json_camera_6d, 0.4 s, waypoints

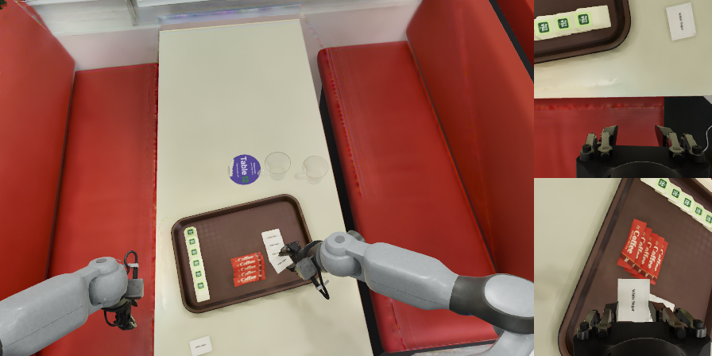R 50 238 1274, -38 23 90, -56 -83 -2, 42. L -356 369 1192, 0 50 87, 10 86 -50, 53. Camera 1308, -1 -50 -87
{"right": {"position": [0.050, 0.238, 1.274], "rotation": [-0.738, 0.508, -0.444, -0.557, -0.830, -0.025], "gripper": 0.042}, "left": {"position": [-0.356, 0.369, 1.192], "rotation": [0.995, -0.085, 0.043, 0.095, 0.862, -0.498], "gripper": 0.053}}

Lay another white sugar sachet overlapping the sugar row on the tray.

{"right": {"position": [0.042, 0.235, 1.304], "rotation": [-0.884, 0.333, -0.329, -0.405, -0.896, 0.181], "gripper": 0.000}, "left": {"position": [-0.355, 0.370, 1.192], "rotation": [0.995, -0.090, 0.040, 0.098, 0.861, -0.499], "gripper": 0.054}}
